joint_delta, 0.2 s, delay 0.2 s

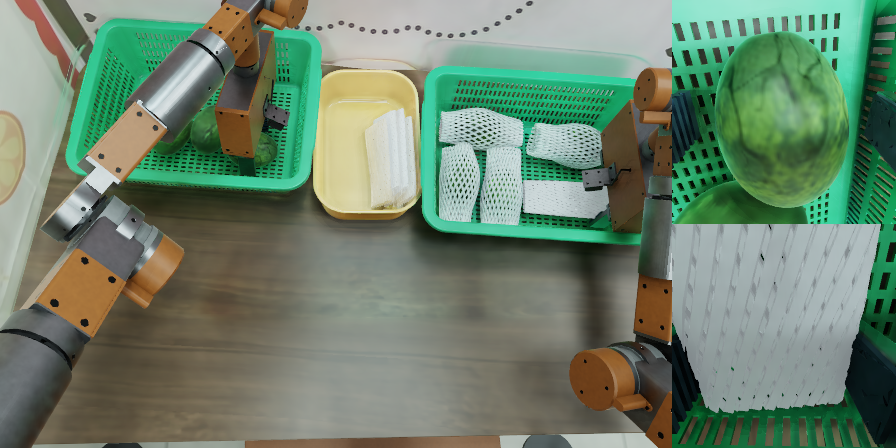R joints 139 -110 100 70 -23 -119 92, 503 -321 28, -4 0 -100, 100 -9 -4, 55. L joints -149 -99 136 -33 -39 96 68, 599 209 42, -20 3 -98, -96 17 20, 82. Camera 186 106 823, 34 -3 -94, -2 -100 2

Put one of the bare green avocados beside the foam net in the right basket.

R501501502490501504502497 L502491471514531497513501
